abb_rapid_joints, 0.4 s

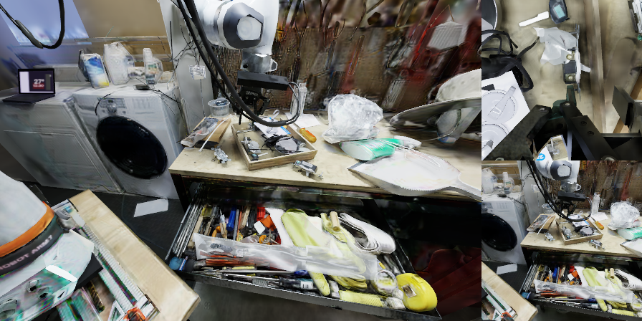R joints -6 19 -8 -105 9 119 -60, 592 -121 104, -9 11 -99, -64 75 14, 43. Camera 103 -462 372, 64 49 -60, 59 -81 -2
MoveAbsJ [-5.7,19.0,-8.4,-104.9,9.0,118.6,-59.7], vmax, fine, tool0;
g_MoveTo 43.2;

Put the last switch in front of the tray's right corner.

MoveAbsJ [-5.2,19.3,-8.9,-104.8,9.0,118.7,-59.8], vmax, fine, tool0;
g_MoveTo 43.4;
